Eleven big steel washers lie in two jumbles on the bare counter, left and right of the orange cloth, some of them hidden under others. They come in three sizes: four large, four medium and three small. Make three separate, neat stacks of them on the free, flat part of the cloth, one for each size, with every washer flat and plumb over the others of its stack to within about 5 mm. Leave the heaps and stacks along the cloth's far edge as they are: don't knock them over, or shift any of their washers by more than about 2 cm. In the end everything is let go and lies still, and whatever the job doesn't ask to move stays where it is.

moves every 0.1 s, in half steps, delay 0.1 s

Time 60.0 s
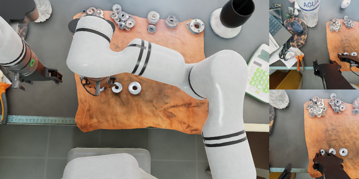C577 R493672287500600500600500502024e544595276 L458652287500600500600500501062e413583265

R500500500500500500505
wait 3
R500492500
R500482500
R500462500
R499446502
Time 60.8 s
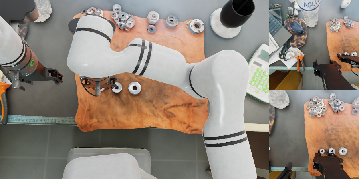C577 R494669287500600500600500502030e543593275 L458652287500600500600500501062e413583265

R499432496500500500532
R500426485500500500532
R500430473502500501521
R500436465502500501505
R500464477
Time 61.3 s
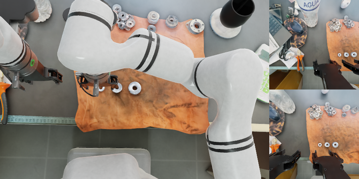C577 R494652282500600500600500501061e542585274 L458652287500600500600500501062e413583265

R500488494
hold
hold
hold
hold
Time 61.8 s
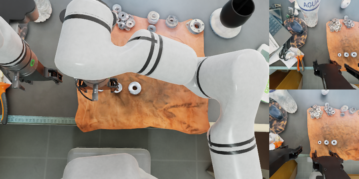C577 R493650281500600500600500502061e542583273 L458652287500600500600500501062e413583265

hold
hold
hold
hold
hold
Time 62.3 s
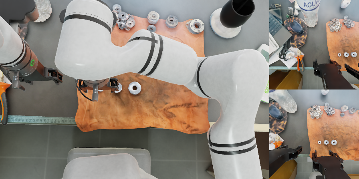C577 R494650281500600500600500502061e542583273 L458652287500600500600500501062e413583265

hold
hold
hold
hold
hold
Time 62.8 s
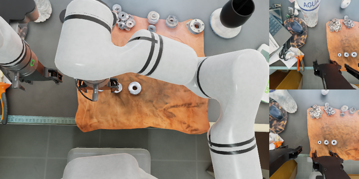C577 R494650281500600500600500502061e542583273 L458652287500600500600500501062e413583265

done
